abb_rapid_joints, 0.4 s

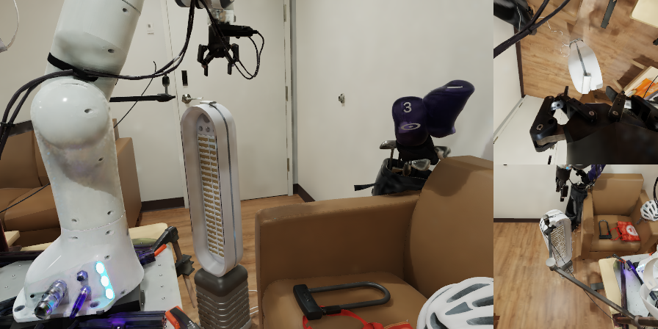R joints 10 25 54 -84 -11 110 -41, 389 576 461, -6 26 -96, -98 -21 0, 88. Camera 112 -625 485, 28 92 -28, 95 -31 -5
MoveAbsJ [9.9,25.3,53.6,-84.0,-11.2,110.2,-41.0], vmax, fine, tool0;
g_MoveTo 87.6;

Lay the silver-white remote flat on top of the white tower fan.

MoveAbsJ [9.7,25.0,53.7,-84.4,-11.2,110.4,-40.9], vmax, fine, tool0;
g_MoveTo 87.4;
